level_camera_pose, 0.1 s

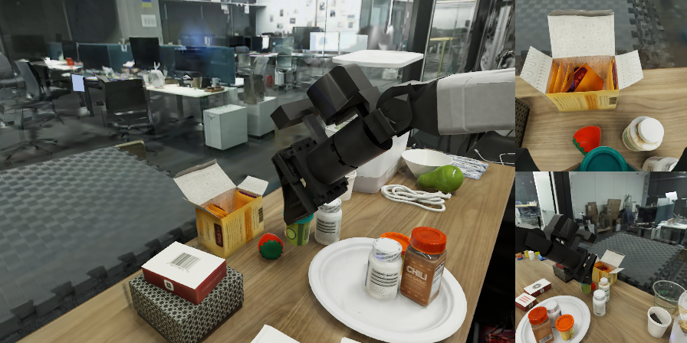R 64 283 480, -55 68 49, 67 0 74, 46. Camera 374, -1 39 92, 100 1 0
R516571370445568549567500574046

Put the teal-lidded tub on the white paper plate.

R521557363436568535548500588037
